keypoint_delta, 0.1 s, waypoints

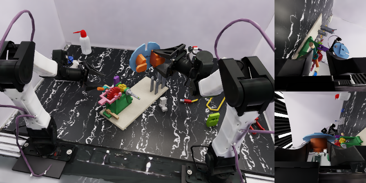R 75 466 682, -76 -12 64, -7 99 10, 61. L -167 602 707, 83 41 37, 29 -90 33, 51. Camera 716, 0 69 72, 100 0 0

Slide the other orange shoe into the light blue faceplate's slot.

R500501500497538504502458496 L493517495501496501499504498
